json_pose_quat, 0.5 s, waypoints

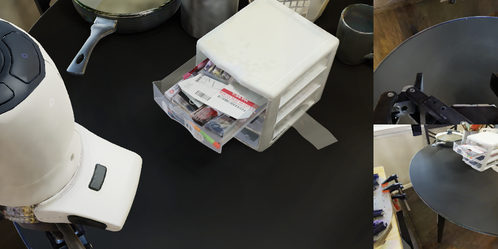R 301 -135 305, 6 17 -98, 18 97 18, 89. Camera 232 -417 864, 39 42 -82, 74 -68 0
{"arm": {"position": [0.301, -0.135, 0.305], "rotation": [0.022, 0.094, 0.991, 0.090], "gripper": 0.089}}

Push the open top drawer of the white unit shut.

{"arm": {"position": [0.331, -0.115, 0.270], "rotation": [0.039, 0.081, 0.993, 0.081], "gripper": 0.035}}
